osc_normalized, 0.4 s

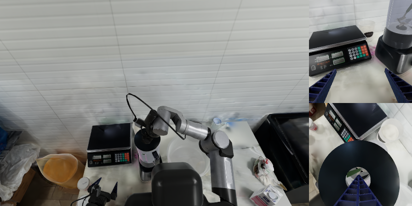R 407 73 386, 24 35 -90, 82 -57 0, 0. L 239 317 201, 92 -27 -29, -29 -96 -3, 103. Camera -66 39 1222, 67 -3 -74, -6 -100 -2

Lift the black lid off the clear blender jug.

[0.030, 0.040, -0.098, 0.000, 0.000, 0.000, 0.23, 0.000, 0.000, 0.000, 0.000, 0.000, 0.000, -1.00]
